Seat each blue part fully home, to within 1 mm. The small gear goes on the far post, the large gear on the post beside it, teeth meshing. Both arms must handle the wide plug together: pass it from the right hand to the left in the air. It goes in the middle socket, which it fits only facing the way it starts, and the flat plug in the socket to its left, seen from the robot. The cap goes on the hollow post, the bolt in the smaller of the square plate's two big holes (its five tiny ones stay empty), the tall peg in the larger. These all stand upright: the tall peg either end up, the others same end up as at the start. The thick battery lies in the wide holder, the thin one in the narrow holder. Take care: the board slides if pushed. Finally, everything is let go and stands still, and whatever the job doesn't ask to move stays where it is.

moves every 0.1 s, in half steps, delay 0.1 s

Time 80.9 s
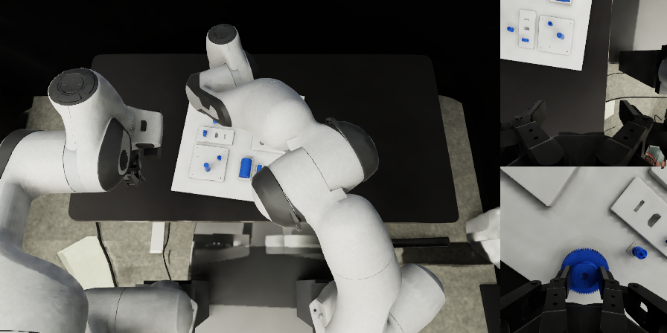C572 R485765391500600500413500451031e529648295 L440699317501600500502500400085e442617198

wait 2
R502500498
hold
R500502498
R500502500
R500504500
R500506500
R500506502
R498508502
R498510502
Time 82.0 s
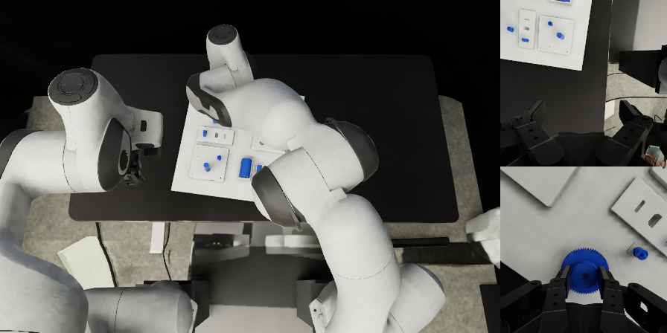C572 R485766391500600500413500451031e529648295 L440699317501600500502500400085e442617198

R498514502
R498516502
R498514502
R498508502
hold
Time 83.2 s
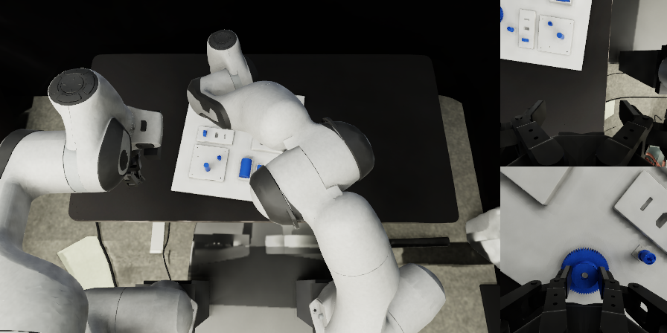C572 R485771391500600500413500451031e528650296 L440699317501600500502500400085e442617198

hold
hold
hold
R498500500500500500514
R500498500500500500511
R500498500500500500511
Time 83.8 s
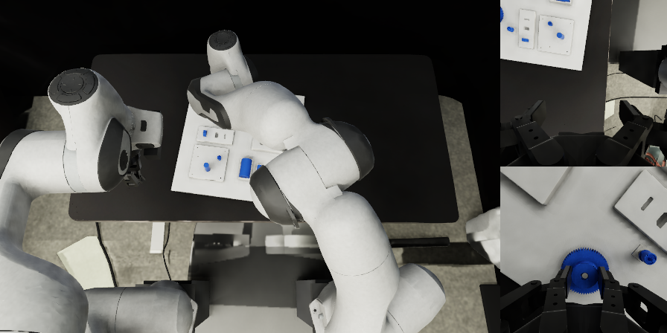C572 R485771391500600500413500451034e528650296 L440699317501600500502500400085e442617198

R500498500500500500506
hold
hold
R500486500 L511510519498488500500
R500472500 L522522537498478502500
R510468497502504500500 L527532550496470504500
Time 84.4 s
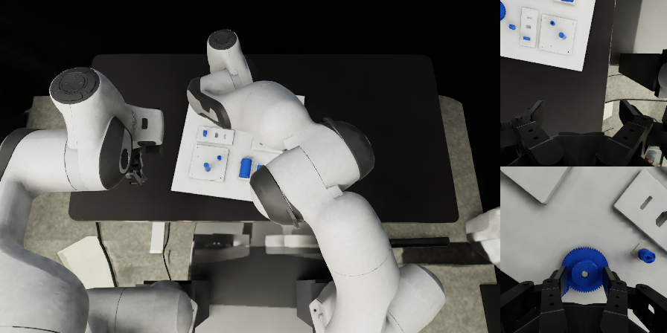C572 R485770391500600501413500451042e528650296 L441700319501600500508500400085e442616200

R522474493506510500500 L526532545494464504500
R533488488510512501495 L522528539496464502500
R535492488512512503495 L522528537496464502500
R535492488512512503494 L520530533496464504500
R537492488510514501500 L518530535496464504500
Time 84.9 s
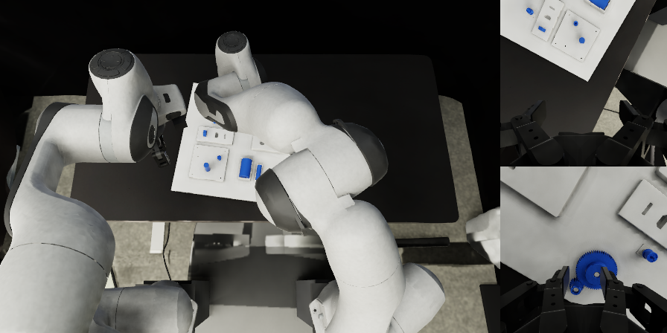C572 R491764390499600508409502459037e531642291 L447709329499600495540496409085e445610217

R535494488510514501495 L518528533496464504500
R533496488512512501500 L518530531494464502500
R537496488512512503495 L518530531496464502500
R537496488510512503500 L518530531496464502500
R535496490510514503500 L516530529496464504500
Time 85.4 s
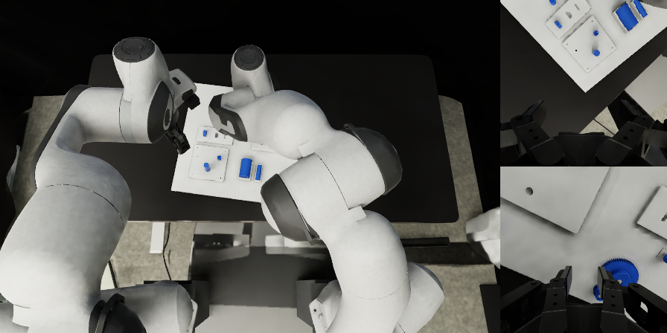C572 R501763388498598517404503471030e533636287 L452717337499600490569494428085e446609232

R535498490510514501500 L516528531496466504500
R533500488512512501495 L516528531496466504500
R533498488512512501495 L516530529494464504500
R535496488510512503500 L514530531496464504500
R537498490510514503500 L514530533496464504500
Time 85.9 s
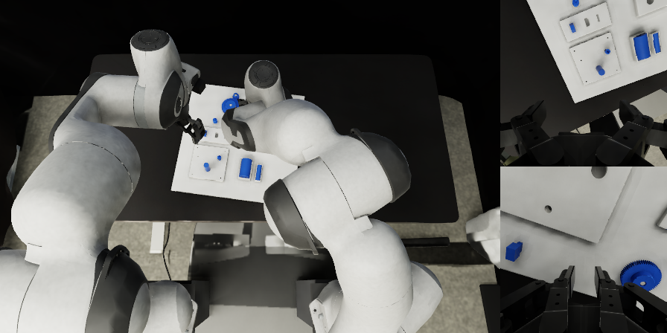C572 R509763386499596527402504483025e534632284 L456725344500599486590493456085e445609246

R536498492510514503500 L516530529496464504500
R535500490512512501500 L516530529496464504500
R531500488512512501500 L516530531496464504500
R533500488510512501500 L516530533496466502500
R535502490510512503500 L520532535496466502500
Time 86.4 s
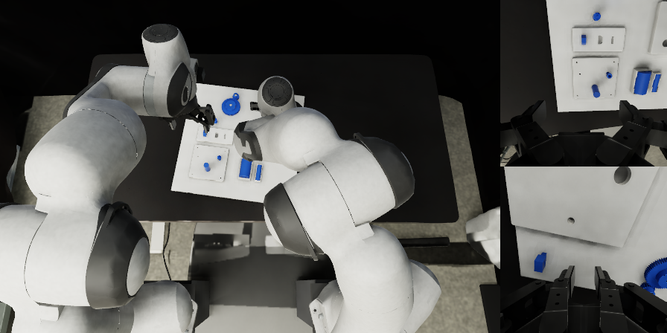C572 R519763384502593536400503495025e533631281 L460733352504598482599495490085e443612260

R536500492510514503500 L520532533496464504500
R537502490510514503500e486502493 L522532533494464504500
R533502490510512501500 L520532537494464504500
R528504494512510501500 L520532539496466502500
R528508496510510501500 L520530535496472502500
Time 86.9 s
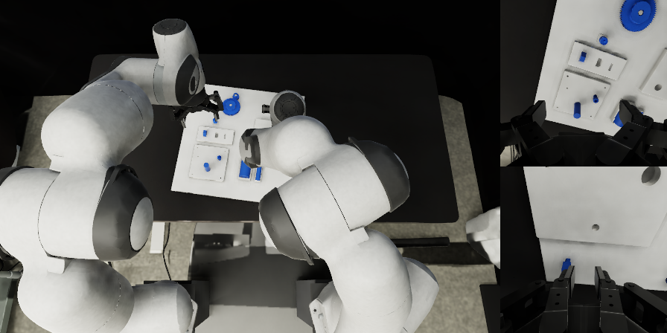C572 R528763382504590544400501508025e532631280 L466742361508598479597497524085e442618273

R524506497506508500500 L517522527498478502500
R510504501504506502500 L513516523498484502500
R504504500 L509512519498488502500
R508508500502502500500 L509510517498490500500
R508506500502502500500 L509510515500492500500
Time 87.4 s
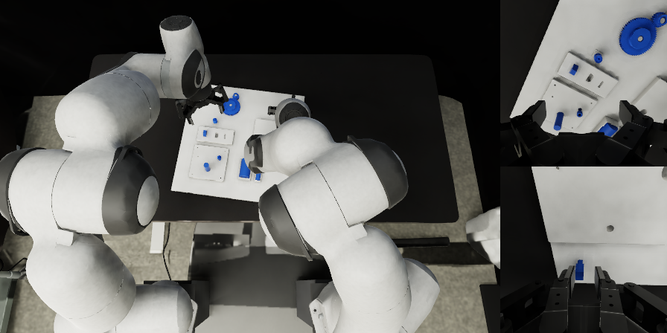C572 R532765382506587548401500514025e532632282 L469747367510597479591500540085e442622281

R502504500 L507508512500494500500
R502504500502502500500 L507508512500494502500
R504504500 L507508512498494502500
R502506502 L504506508
R500508504 L500502504
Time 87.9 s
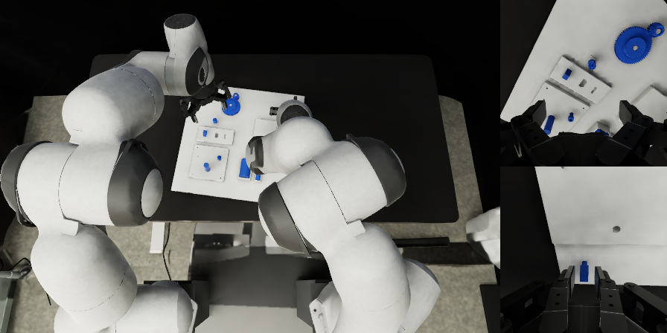C572 R534766382507587549401500515025e532633283 L472749370511597479589500546085e443625284

R500506504
R500504502
hold
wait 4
R502508504
R504516508500502500500
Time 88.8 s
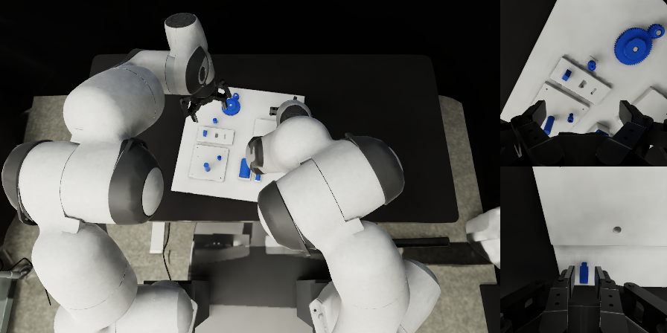C572 R534767382507587549401500515025e531634284 L471749370510597478589501546085e443625284

R504514508
R500512508
R498510506
R502512508
R502514508
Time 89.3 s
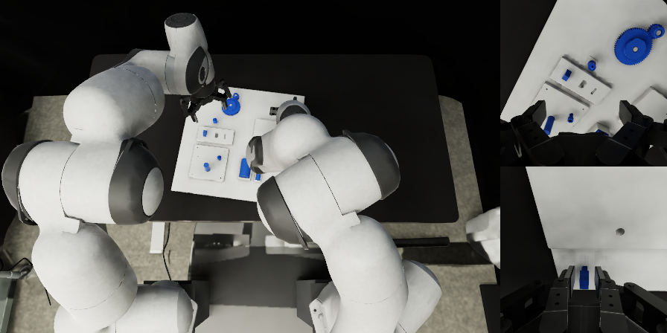C572 R534770384508587549401500516025e531636286 L471749370510597478589501546085e443625284

R500508506
R500506504
R500502504
R500502502
R500502502502500500476
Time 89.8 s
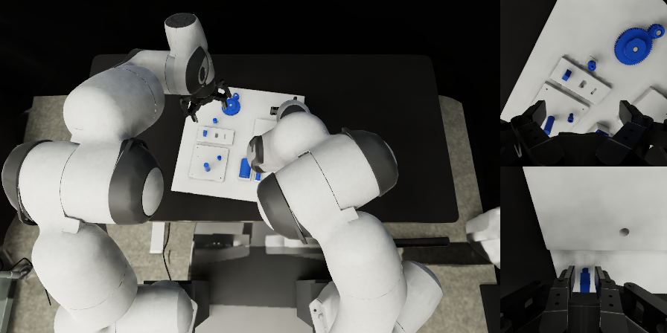C572 R534772385508587549401500516025e531638288 L471749370510597478589501546085e443625284

R500502502500500500476
R500504500500500500478
R500502500500500500488
R500502500500500500489
R500502500500500500489
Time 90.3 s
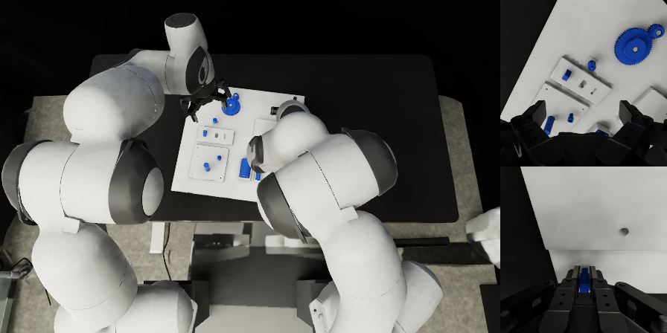C572 R534772385508587550401500516011e531638288 L471749370510597478589501546085e443625284

R500498500500500500489 L504498500500500498488
R500492500 L508496502498500498488
R488466495500492500490 L514498503496500498472
R479438489500486500490 L518502503496500498481
R485450487498490502490 L512506503498498498482
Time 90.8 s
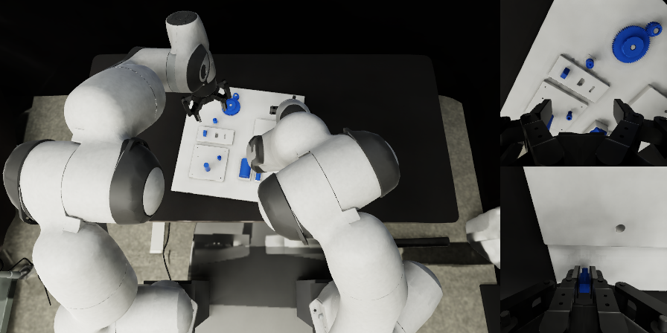C572 R533768385506586550401500512011e532636286 L473749370511597477589501546067e443625285

R473470480498486500490 L510506503498498496469
R457482480500480498490 L512504505498500496477
R445472475502480500490 L516504503496502496478
R445472473500478500490 L518506503496500498481
R445482473500476500490 L518506505496500498490
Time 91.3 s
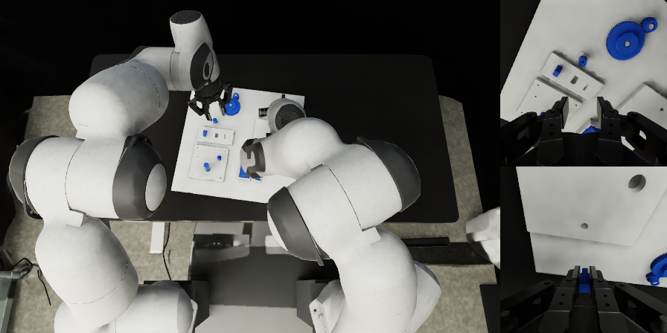C572 R522760380498586550400500496011e535629280 L476750371513596475589500546031e444627287

R447490475500480502490 L516506505
R449490473500480502490 L518506503496500496500
R445492473500476500490 L518504503
R445492475500478500490 L516504503
R447496475502480500490 L514504503498500498500
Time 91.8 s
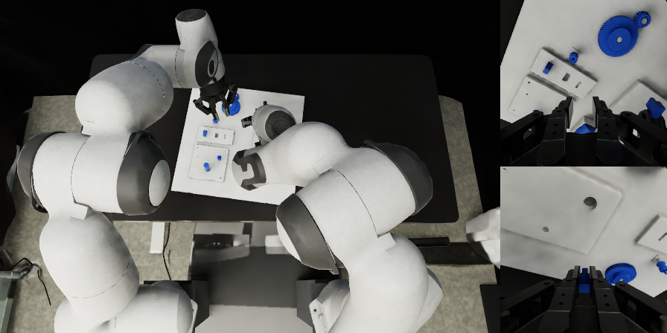C572 R507758373487587548403500475011e538626277 L480751371514595472589500546024e445629289

R453498477502482500490 L512504503
R455498478500484500490 L510504505496498498500
R467498484500486500490 L510504503
R476498491500490500490 L510502503
R480498491500492500490 L508500502
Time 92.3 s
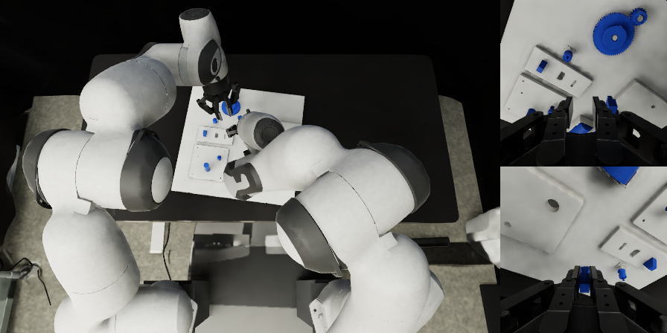C572 R495758367480586546408500461011e537626277 L482752372515594471589501546024e445631291

R480498493500494500490 L508500502
R482498493500494500490 L506502500
R488500495 L506502500
R488500495500496500490 L506502502
R486500495 L506502502
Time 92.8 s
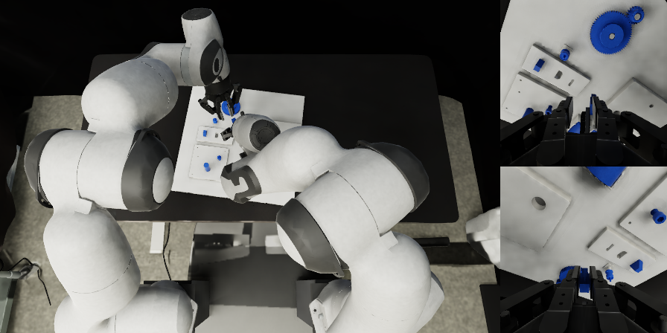C572 R491758365478586545410500456011e537626277 L483752372515594471589501546024e445631291

R490498497500496500490 L506502502
R496500500 L506502500
R496500500 L506500502
L506502502
L504502502
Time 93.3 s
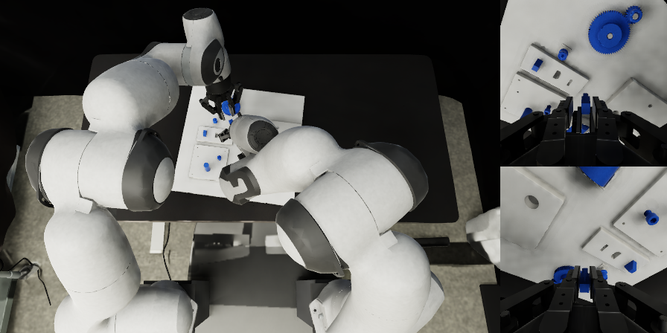C572 R489758365477586545411500454011e537626277 L484752372515594471589501546024e446631291

hold
hold
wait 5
L502506498500500498500
L502512496
L502516494
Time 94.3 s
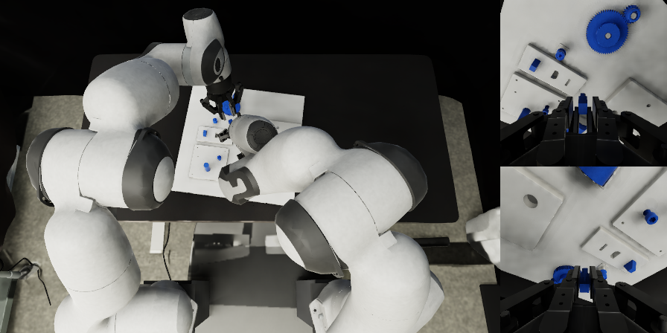C572 R489758365477586545411500454011e537626277 L484753372516594470589500546024e446632292

L502516496498502500500
L504514496
L502510498
L500506498
hold
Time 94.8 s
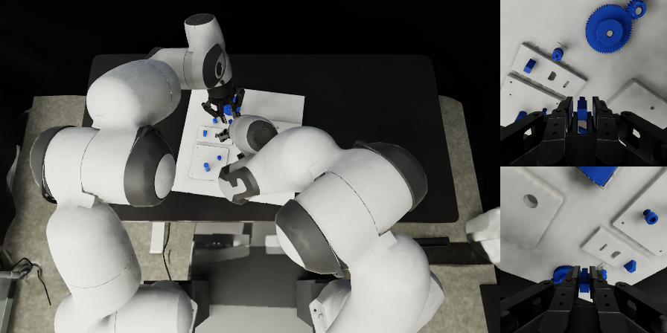C572 R489758365477586545411500454011e537626277 L485756371516594469589500546024e446633293

hold
L498502500502500500476
L498502500502500500476
L498500498500500500479
L500498498500500500488
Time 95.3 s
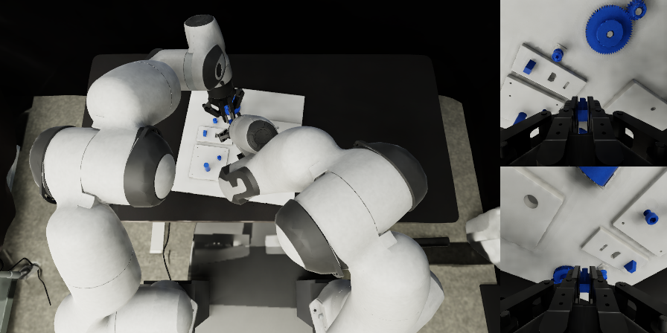C572 R489758365477587544411500454011e537626277 L485756371516594470589499546012e446633293

L500500498500500500489
L502500498500500500489
R500500498500500500517
R500498500500500500517
R505482490500500500517
R509466482500500500509
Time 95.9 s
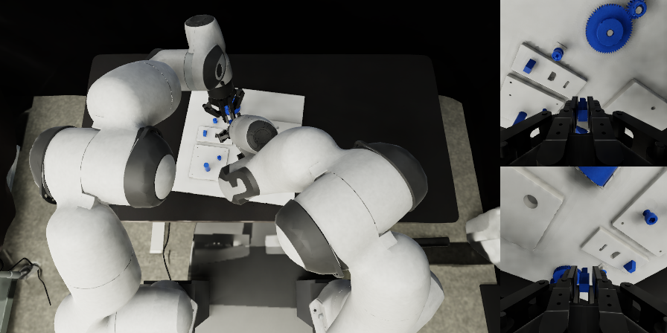C572 R489757365477586545411500454023e538625276 L485756371516594470589499546011e446633293

R524450471494500498500 L486502499500510500490
R534446470490500495500 L474504497500522500490
R527464481492500496500 L476502497500516500490
R535474486490500493500 L484504499500516500490
R549480487486500491500 L486506497500522500490
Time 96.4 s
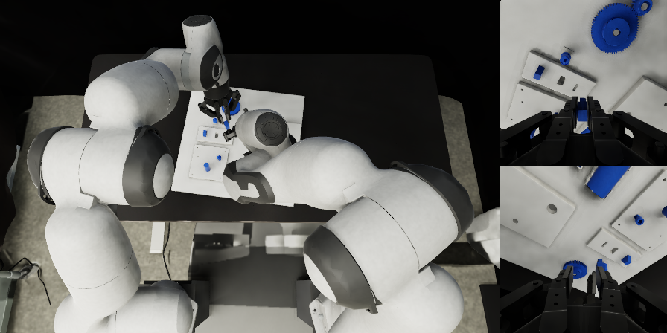C572 R495746359480590539411500454028e547616264 L481757370513594468594499533011e445633293

R559468489484500493500 L486506497500522502490
R561470489484498493500 L486508499500522500490
R561488489484498491500 L484510499500524500490
R558494495486500493500 L486512499500522500490
R552490497490500495500 L488512501500522502490
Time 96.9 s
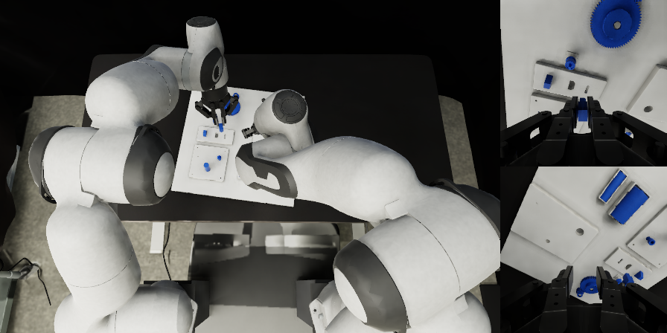C572 R510741357486595528411500454028e554613259 L477759369506594467599499514011e445633293

R542494494492500496500 L490512499500520502490
R536500494494500496500 L492512502500518502490
R526500495 L494510500500512500490
R512498499 L496514502500514500490
L496518502500518500490
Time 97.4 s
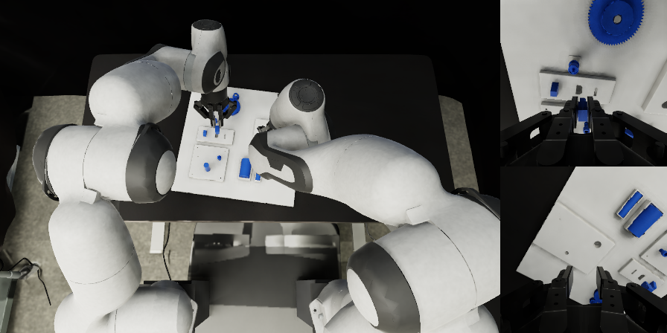C572 R519740357488597523411500454028e558611256 L475761368500594466600500498011e445635295

L496520502500516500490
L498516504502512500490
L496510504502508500490
L498512502
L500516500
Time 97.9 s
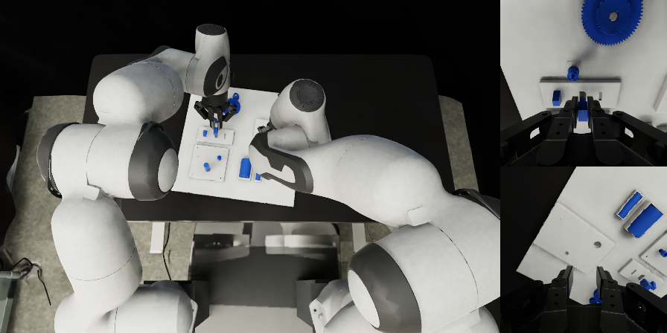C572 R519740356488597523411500454028e558611256 L474765368496594467599499487011e446636296

L500516502
L500508502
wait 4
L500502502
hold
L500506502
L500508500
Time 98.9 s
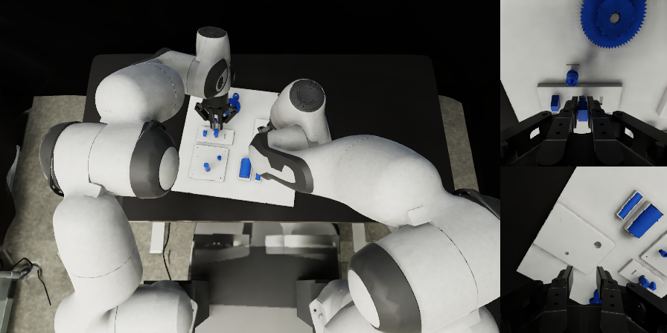C572 R519740356488597522411500454028e558611256 L474767368496594467599499487011e446638297

L500508500
L500506502
L500506502
L500510502
L500514500
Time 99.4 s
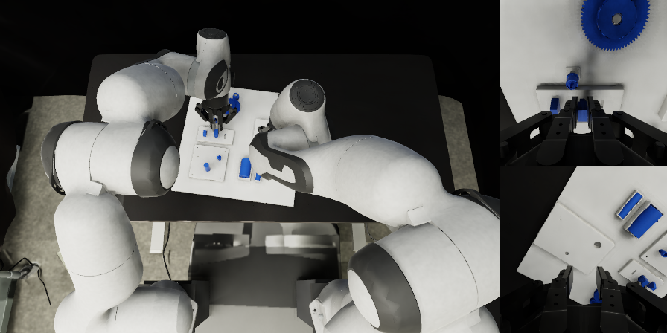C572 R519740356488597522411500454028e558611256 L474769368496594467599499487011e446638298

L500514500
L500506502
hold
hold
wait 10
L500502500500500500514
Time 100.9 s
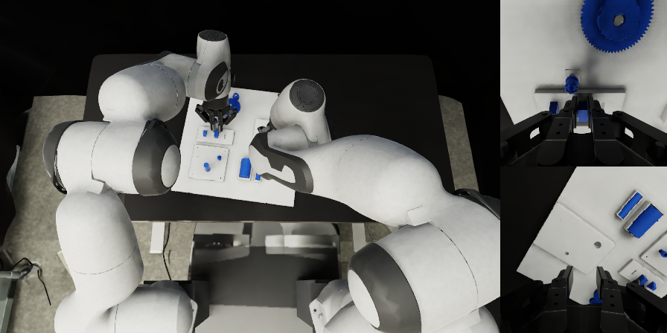C572 R519740356488597522411500454028e558611256 L474771368496594466599500487011e446639298

L500500500500500500510
L500500500500500500510
L500496498
L500496498
L500496498
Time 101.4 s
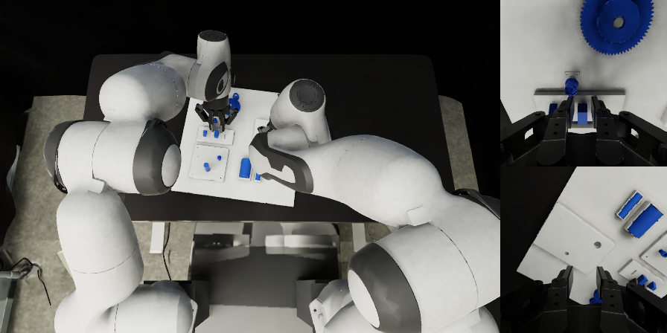C572 R519740356488597522411500454028e558611256 L474771369496594467599500487021e446640299

L500496498
L500496498
hold
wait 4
L502476504
L501452510
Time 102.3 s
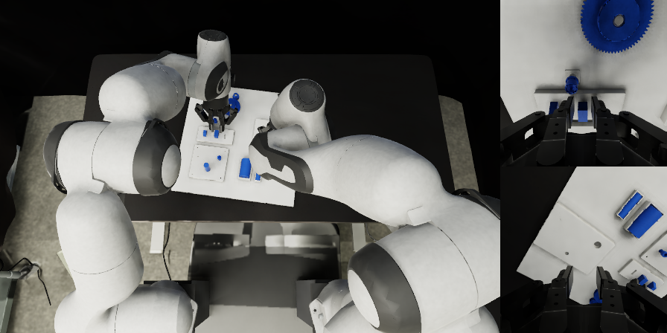C572 R519740356488597523411500454028e558611256 L474770369496594467599500487021e446638298

L498422500
L495414486
L493424476
L493434478
L497468488
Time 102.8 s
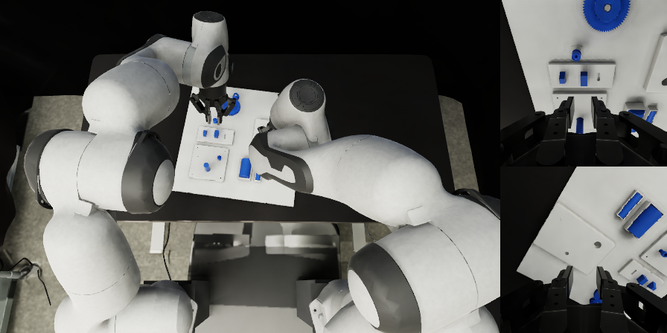C572 R519740356488597523411500454028e558611256 L474751367496594467599500487021e446630290

L500494496
L502510502
L500506502
L498496502
L498496500
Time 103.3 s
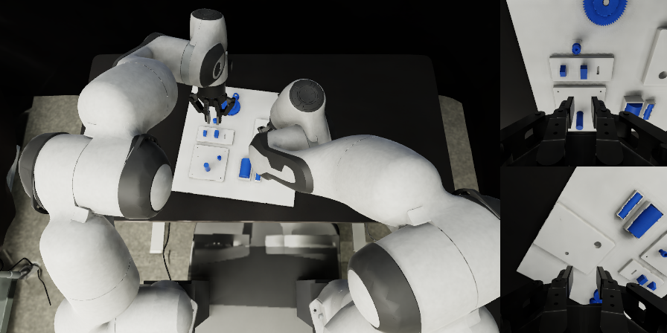C572 R519740356488597523411500454028e558611256 L473749366496594467599499487021e446628288

hold
hold
hold
hold
hold
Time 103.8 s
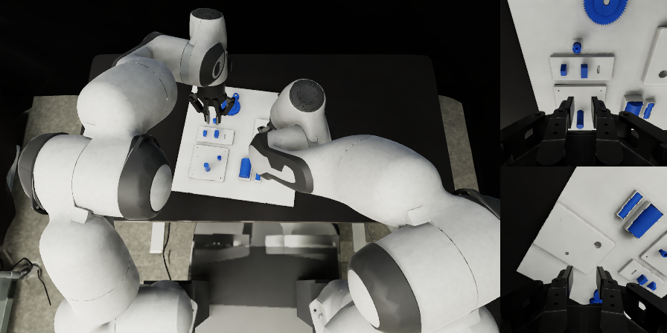C572 R519740356488597523411500454028e558611256 L473748366496594466599499487021e446628288

hold
hold
hold
hold
hold
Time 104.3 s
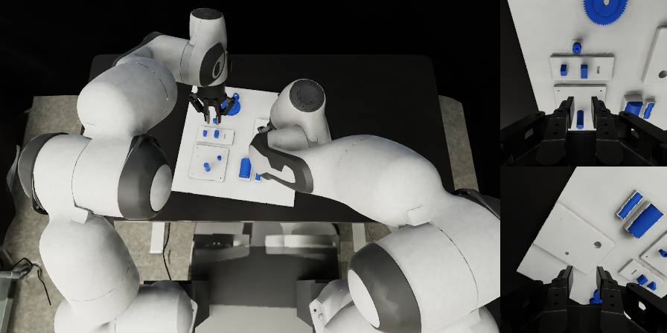C572 R519740356488597523411500454028e558611256 L473748366496594466599499487021e446628288

hold
hold
hold
hold
hold
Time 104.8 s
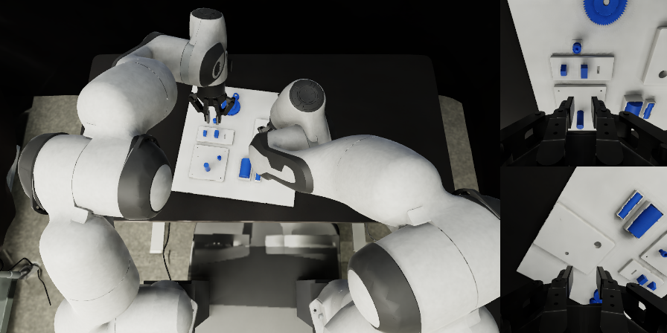C572 R519740356488597523411500454028e558611256 L473748366496594467599499487021e446628288

done
